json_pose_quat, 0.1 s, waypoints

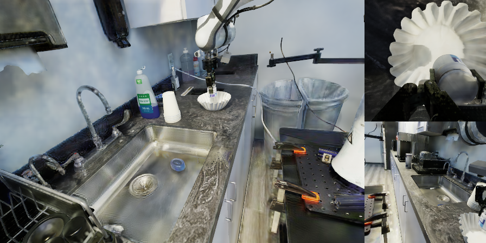R 521 -364 105, -2 -4 -100, -7 100 -3, 49. Camera 286 526 430, 39 -79 -47, -92 -37 -14
{"arm": {"position": [0.521, -0.364, 0.105], "rotation": [0.009, 0.036, -0.999, 0.018], "gripper": 0.049}}

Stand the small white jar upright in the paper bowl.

{"arm": {"position": [0.520, -0.377, 0.063], "rotation": [0.002, 0.023, -1.000, 0.001], "gripper": 0.026}}
